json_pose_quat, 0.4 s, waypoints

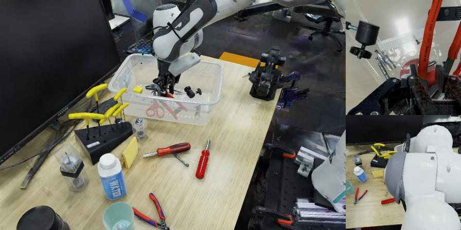R 615 -221 39, -2 1 -100, 40 91 0, 31. Camera 294 579 690, 26 -70 -67, -94 -35 0
{"arm": {"position": [0.615, -0.221, 0.039], "rotation": [0.013, -0.207, -0.978, -0.002], "gripper": 0.031}}

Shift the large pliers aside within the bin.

{"arm": {"position": [0.622, -0.225, 0.027], "rotation": [-0.002, -0.202, -0.979, 0.001]}}
